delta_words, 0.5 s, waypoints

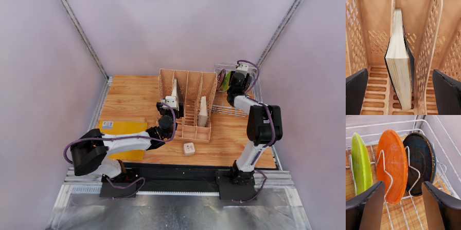R 406 662 645, 50 16 85, 86 -19 -47, 43. L -8 598 428, 9 -4 100, 99 -8 -9, 67. Camera 855, -1 86 51, 100 1 0

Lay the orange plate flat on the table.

R right 35 down 50 away 45 tipnear 17 cw 3 tipleft 9 close 1 L right 20 down 100 away 45 tipnear 3 tipright 5 close 1
